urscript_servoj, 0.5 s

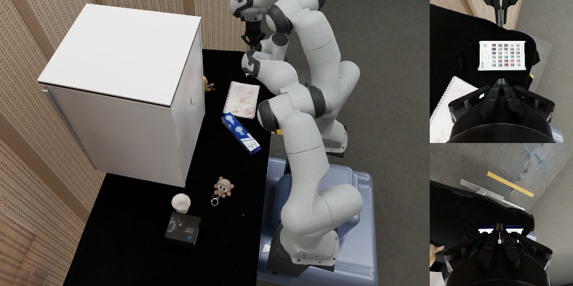R joints -24 37 -29 -103 23 114 -47, 375 -669 59, -16 30 -94, -89 -46 0, 1. L joints -55 57 -19 -74 30 146 -68, 293 -515 58, 15 -29 -94, -89 -47 0, 1. Camera 219 681 1317, 14 -50 -85, -97 -26 0
servoj([-0.4135, 0.6541, -0.5071, -1.7988, 0.4074, 1.9934, -0.8186]) # right
rq_move(251) # right
servoj([-0.9604, 0.9890, -0.3315, -1.2967, 0.5167, 2.5456, -1.1942]) # left
rq_move(251) # left

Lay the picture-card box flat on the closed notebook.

servoj([-0.4164, 0.6875, -0.4856, -1.8452, 0.4323, 2.0712, -0.8373]) # right
rq_move(254) # right
servoj([-0.9863, 1.1111, -0.3225, -1.1593, 0.5163, 2.5400, -1.1698]) # left
rq_move(255) # left
